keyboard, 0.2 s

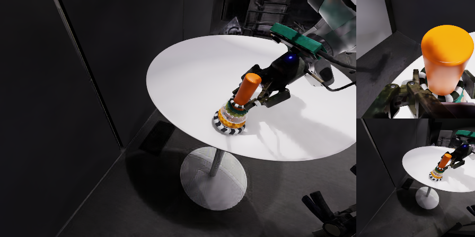R 181 316 374, -79 57 -23, -26 3 97, 60. Camera 431, 0 73 69, 100 0 0

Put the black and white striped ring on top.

> r1 x40
